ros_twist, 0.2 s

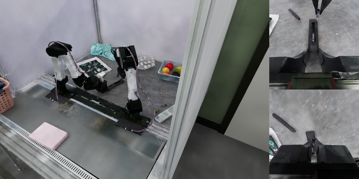R 320 -50 61, 39 -10 -92, -45 -89 -9, 9. L 177 27 20, 87 -32 -38, -35 -94 -1, 44. Camera -712 -644 902, 70 33 -64, 43 -90 0

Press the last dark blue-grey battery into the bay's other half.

right_twist: {linear: {x: -0.035, y: 0.051, z: -0.025}, angular: {x: -0.08, y: -0.04, z: 0.13}}
right_gripper: {position: 0.000}
left_twist: {linear: {x: 0.000, y: 0.000, z: 0.000}, angular: {x: 0.00, y: 0.00, z: 0.00}}
left_gripper: {position: 0.000}
